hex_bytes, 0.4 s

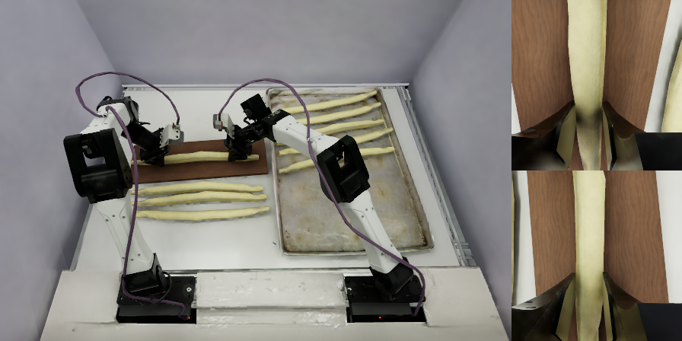R -82 817 530, -78 62 -4, -1 5 100, 28. L -304 822 514, 49 87 5, 15 -3 -99, 27. Camera 859, 1 87 50, 100 -1 0

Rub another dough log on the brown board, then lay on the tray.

7FC8B98127E8806804DAC80873480F81C7F87FDDC9
